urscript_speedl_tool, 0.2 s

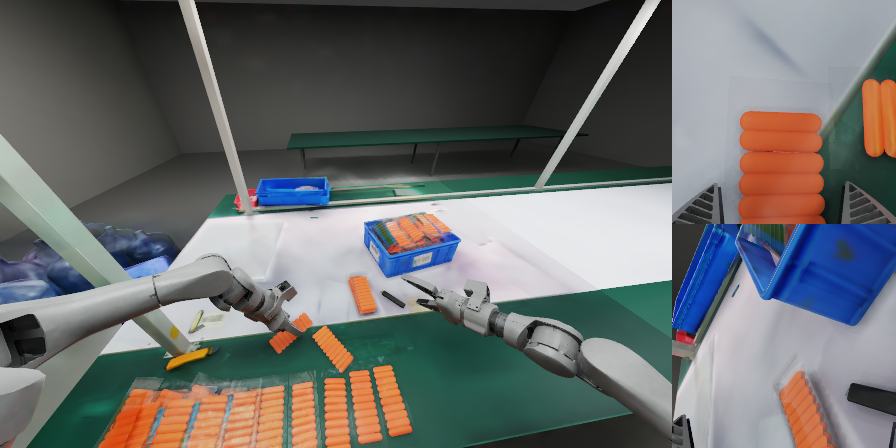R 257 574 429, -51 45 73, 53 84 -15, 119. L -166 694 373, 24 94 24, 69 0 -72, 73. Base. Camera 733, -1 56 83, 100 2 0

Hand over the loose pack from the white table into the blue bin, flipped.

speedl(in_tool([0.000, 0.000, 0.000, 0.00, 0.00, 0.00]), a=5) # right
rq_move(2) # right
speedl(in_tool([-0.004, -0.003, 0.046, 0.00, 0.00, 0.00]), a=5) # left
rq_move(97) # left
set_base([0.000, 0.000, 0.00])
